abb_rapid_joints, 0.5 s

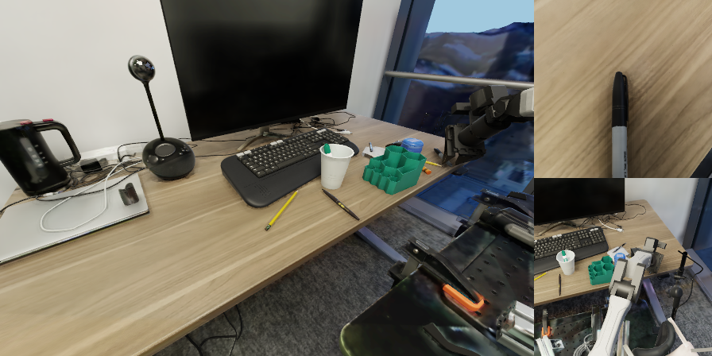R joints -36 160 131 -17 6 5, 516 -386 13, 49 -48 -73, -69 -73 1, 37. Camera 261 450 359, 74 -41 -53, -49 -87 -2
MoveAbsJ [-35.6,160.4,130.7,-17.4,5.7,5.5], vmax, fine, tool0;
g_MoveTo 37.1;

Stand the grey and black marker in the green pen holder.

MoveAbsJ [-35.8,160.8,131.1,-16.9,4.5,4.9], vmax, fine, tool0;
g_MoveTo 38.0;
